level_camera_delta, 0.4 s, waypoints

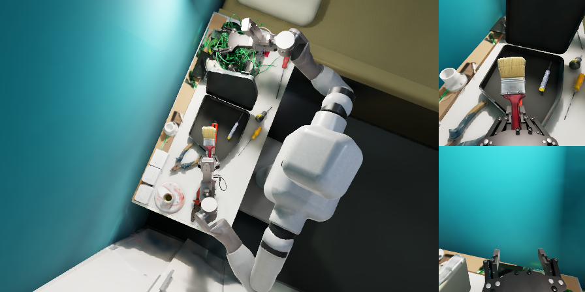R -3 1145 548, -95 28 17, 17 -3 98, 70. L -41 1302 125, 3 53 85, 100 -1 -3, 14. Camera 1397, 0 99 12, 100 0 0

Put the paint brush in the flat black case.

R500500500500500500499 L489518616472514503486
